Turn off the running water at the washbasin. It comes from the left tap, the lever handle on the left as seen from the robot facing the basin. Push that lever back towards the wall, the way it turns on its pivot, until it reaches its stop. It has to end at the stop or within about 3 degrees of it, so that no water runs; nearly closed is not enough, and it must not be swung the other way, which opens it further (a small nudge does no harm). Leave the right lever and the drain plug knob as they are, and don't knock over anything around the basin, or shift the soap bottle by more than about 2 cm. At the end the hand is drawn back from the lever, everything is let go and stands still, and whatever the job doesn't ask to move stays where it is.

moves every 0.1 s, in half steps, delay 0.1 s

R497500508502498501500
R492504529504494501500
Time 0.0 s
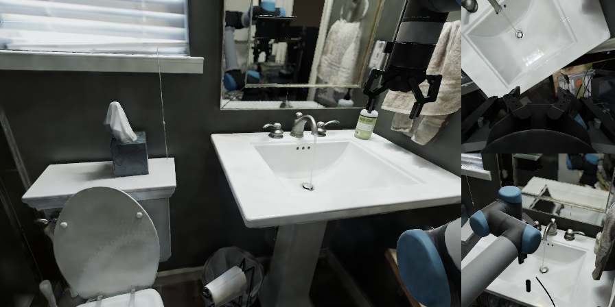C526 R600541395499600500593500464085

R484508562509486501500
R473516603515476503500
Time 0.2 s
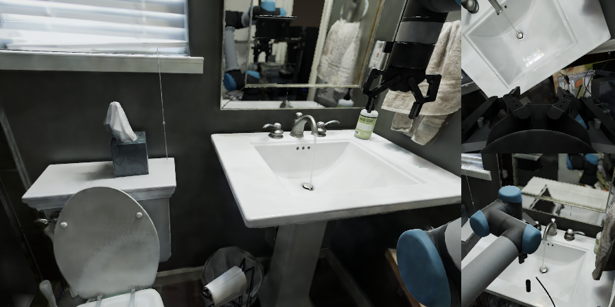C526 R600542397499600501594501465085

R459524642519466504500
R442534678525456505500
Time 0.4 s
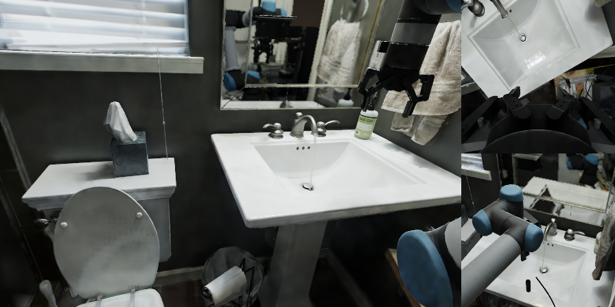C526 R598542404499600504595503470085

R425546706530448506500
R407558725534442506500
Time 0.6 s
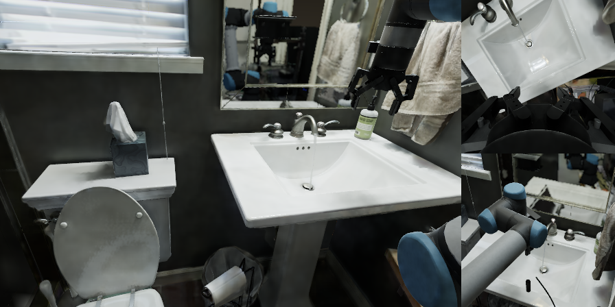C526 R596544412498600508597504477085

R392572734537438506500
R412560679529452503500
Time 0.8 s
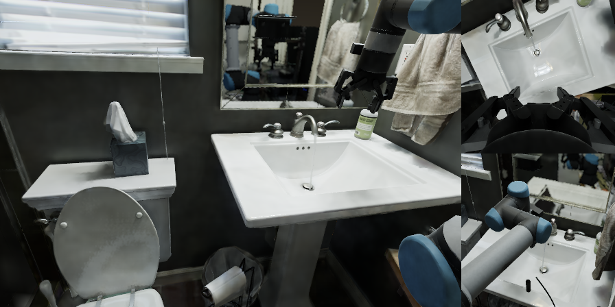C526 R589548429494598516599507492085

R399568676530450501500
R388578671532448503500
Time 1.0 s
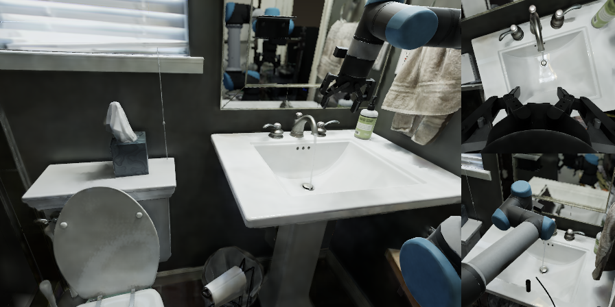C526 R583552440491597522600508503085

R372590677535442502500
R362600674538440501500
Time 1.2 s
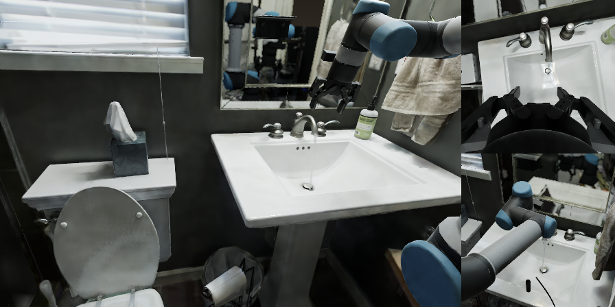C526 R577556451488595528599508515085

R359606661538442501500
R365604638536446500500
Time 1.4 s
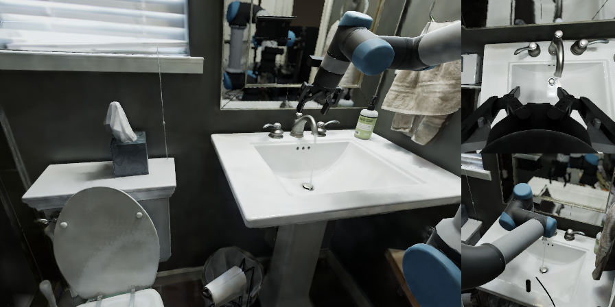C526 R569562461484593534596507528085

R377596612532452500500
R397582584527462499500
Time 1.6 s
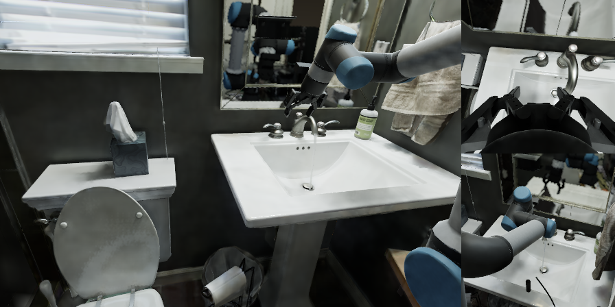C526 R561568470480590539592504538085

R422562558520472499500
R449542536513482499500
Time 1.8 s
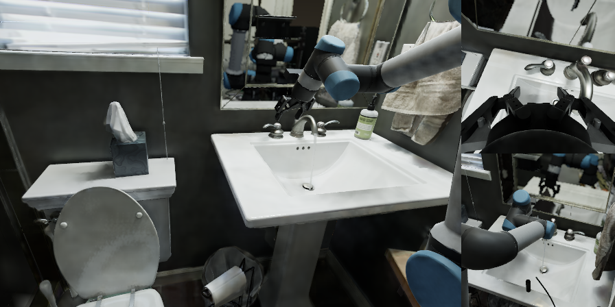C526 R555573475477588542589502545085

R470526519507490500500
R484516509503494499500
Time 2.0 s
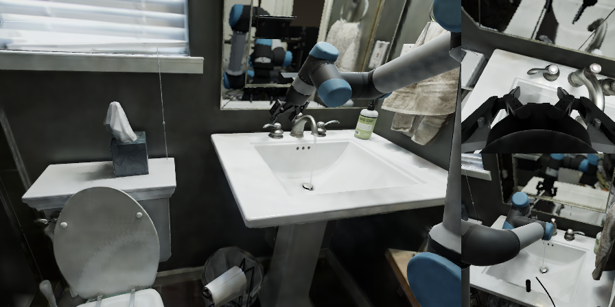C526 R552575477476587543588500548085

R491510503
R494506501
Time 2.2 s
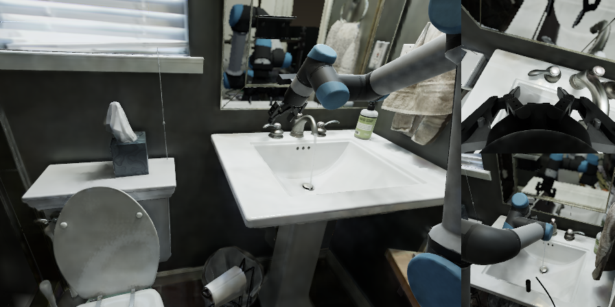C526 R551575477476587544587500549085

R496506499
R498504499
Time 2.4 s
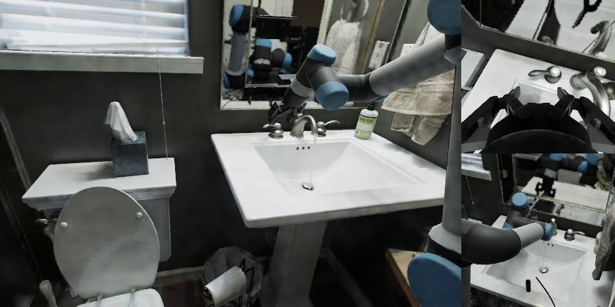C526 R551576477475587544587500549085

hold
hold
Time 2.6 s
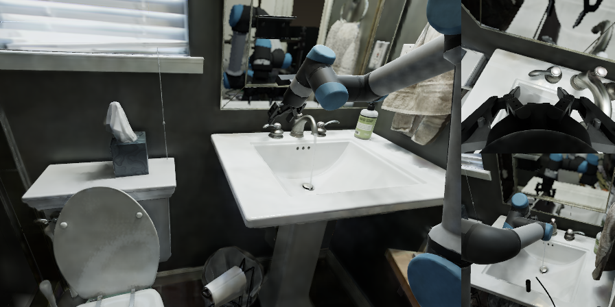C526 R551576477475587543587500550085

hold
hold
R499508502500500500460
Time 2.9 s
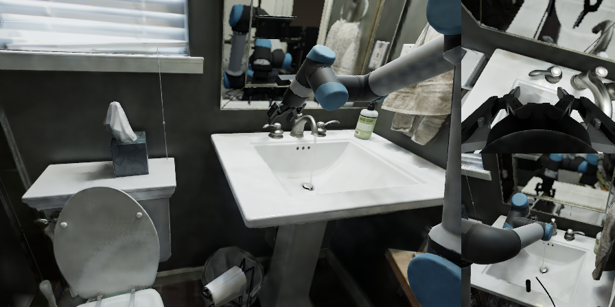C526 R551576477475587543587500550085

R495514504500500500460
R495516504500500500460
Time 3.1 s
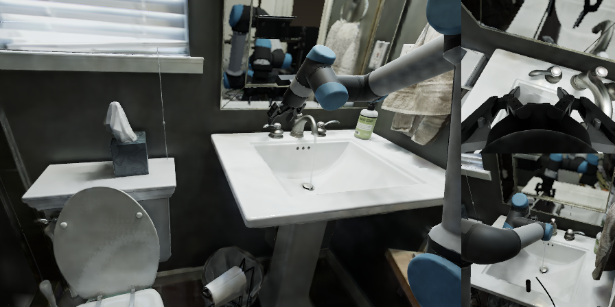C526 R551576477475587543587500550085

R493522507
R492524509500502500460
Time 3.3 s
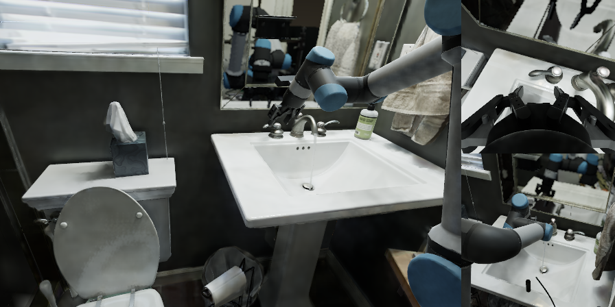C526 R550577478475587543587500550056

R493522507500502500460
R492522509500502500460
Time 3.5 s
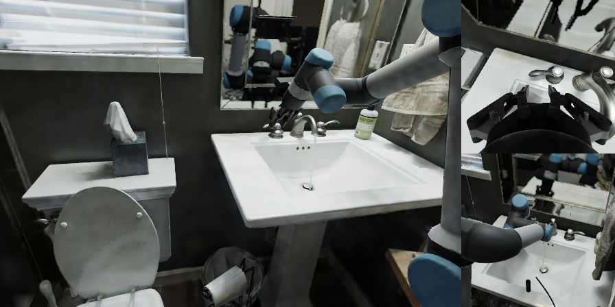C526 R550579478475587543587500550045

R490522510500502500460
R493518510500502500467
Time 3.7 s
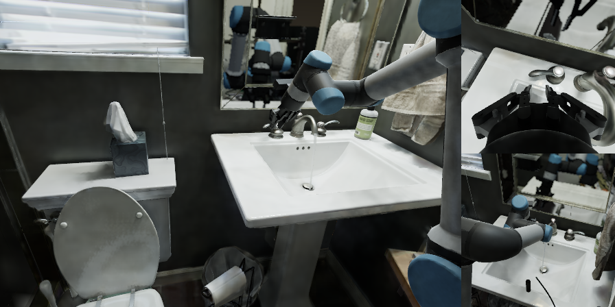C526 R549580478475587543587500550018

R492520512500502500482
R491520513500502500494
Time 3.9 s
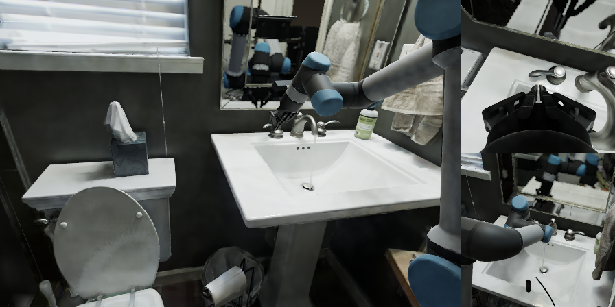C526 R549582479475587543587500549005

R492518512500502500495
R489518512
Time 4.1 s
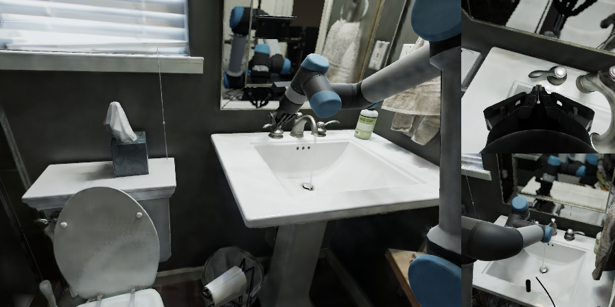C526 R548583480475587543587500549001

R488518514
R489516512
